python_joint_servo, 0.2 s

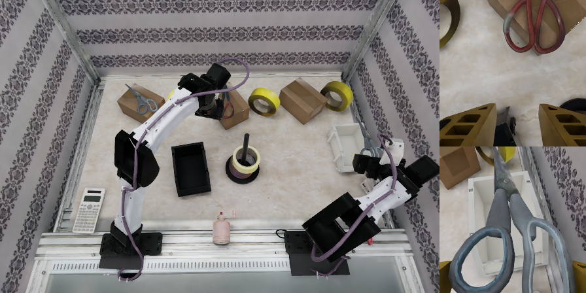R joints -60 63 40 -28 -40 -38, 231 -491 162, 80 -10 -60, -12 -99 -1, 81. L joints -34 120 120 -69 -9 -22, 405 38 190, 39 -7 -92, -21 -98 -2, 32. Camera -169 3 961, 49 1 -87, -1 -100 -1
right.servo_j([-1.048, 1.104, 0.701, -0.482, -0.705, -0.667])
right.gripper.move(0.081)
left.servo_j([-0.591, 2.098, 2.103, -1.205, -0.165, -0.388])
left.gripper.move(0.032)

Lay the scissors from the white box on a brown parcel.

right.gripper.move(0.040)
left.servo_j([-0.590, 2.092, 2.102, -1.200, -0.170, -0.388])
left.gripper.move(0.031)
